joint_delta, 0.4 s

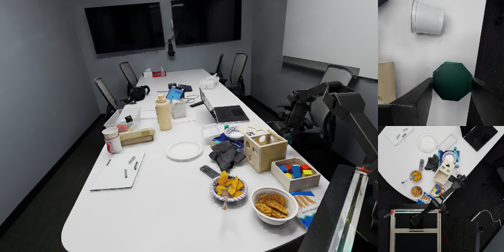R joints -49 154 128 -49 -7 -15, 383 -417 89, 26 -12 -96, -55 -84 -4, 35. Camera 83 550 602, 67 -62 -41, -71 -70 -10

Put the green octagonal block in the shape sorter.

R503467487490512500494
